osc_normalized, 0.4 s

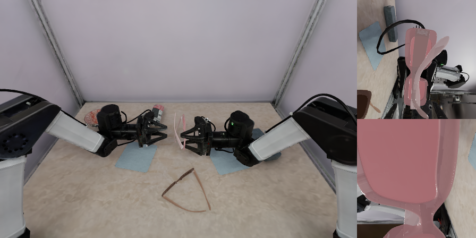R 312 -16 149, 1 100 -2, 4 -2 -100, 43. L 348 58 152, 3 -100 -3, 3 -3 100, 33. Camera -87 3 579, 76 0 -64, 0 -100 0

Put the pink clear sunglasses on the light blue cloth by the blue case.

[0.007, -0.340, -0.085, -0.457, -0.030, 0.033, 0.20, -0.100, 0.078, -0.011, 0.469, -0.092, -0.083, 0.02]
